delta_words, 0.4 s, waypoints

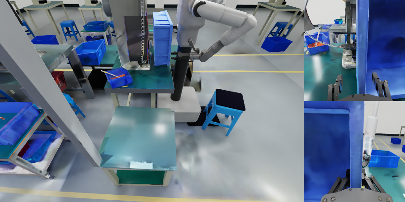R 114 403 1458, -99 -9 -6, -6 -5 100, 19. L 171 506 1023, -100 4 9, 8 -7 99, 63. Camera 622, 0 71 70, 100 0 0

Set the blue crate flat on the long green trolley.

R right 0 close 19 L right 22 near 5 tipright 1 open 1
